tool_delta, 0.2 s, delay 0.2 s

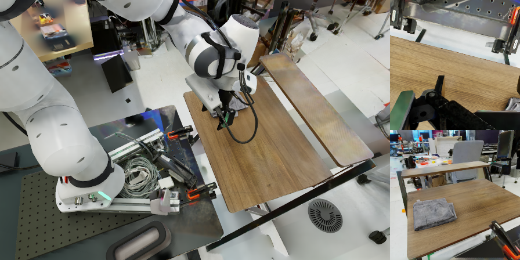R 58 615 471, -17 98 -8, -53 -2 85, 88. Camera 833, 0 82 57, 100 0 0

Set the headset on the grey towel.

R566458488502506500500
